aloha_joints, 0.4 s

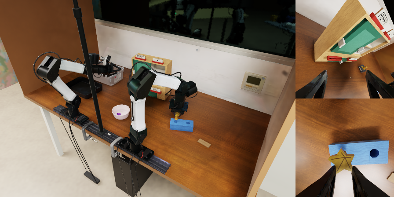R joints -22 91 64 -54 -11 -41, 298 -337 111, 21 12 -97, 34 -94 -5, 27. L joints 2 65 33 11 28 -34, 355 171 228, 82 -47 -31, -16 -72 68, 61. Camera -598 -742 901, 67 47 -57, 57 -82 -1
[0.030, 1.127, 0.572, 0.194, 0.496, -0.600, 0.66, -0.392, 1.596, 1.114, -0.949, -0.192, -0.714, 0.30]

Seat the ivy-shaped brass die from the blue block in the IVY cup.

[0.041, 1.202, 0.473, 0.540, 0.757, -0.862, 0.65, -0.453, 1.458, 1.080, -0.908, -0.463, -0.470, 0.00]
